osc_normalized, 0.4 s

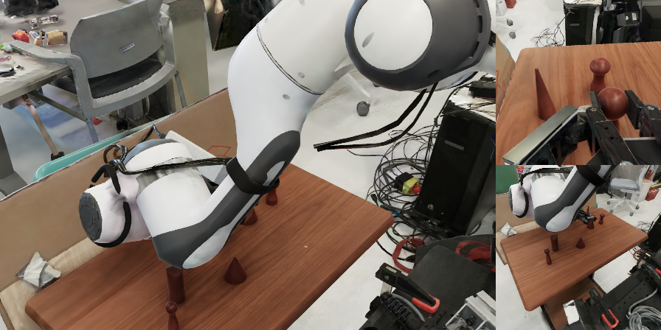R 631 -62 58, 0 -91 -42, -100 0 0, 31. Camera 74 507 703, 57 -58 -58, -72 -70 0

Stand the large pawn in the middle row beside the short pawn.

[0.000, 0.003, -0.002, 0.000, 0.000, 0.000, 1.00]
